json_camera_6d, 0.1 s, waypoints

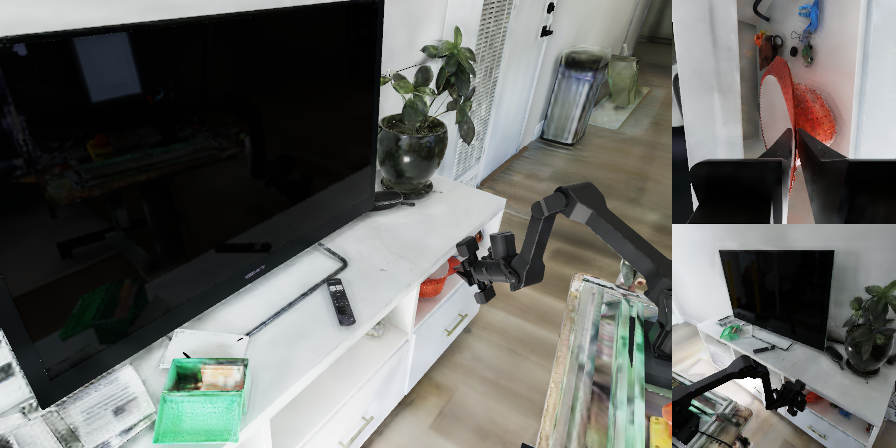R 350 131 1322, -50 4 86, 38 91 18, 3. Camera 944, 2 -84 -54
{"arm": {"position": [0.350, 0.131, 1.322], "rotation": [0.777, -0.415, 0.473, 0.377, 0.909, 0.177], "gripper": 0.003}}

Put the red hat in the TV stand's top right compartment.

{"arm": {"position": [0.345, 0.134, 1.331], "rotation": [0.772, -0.403, 0.491, 0.347, 0.915, 0.205], "gripper": 0.000}}
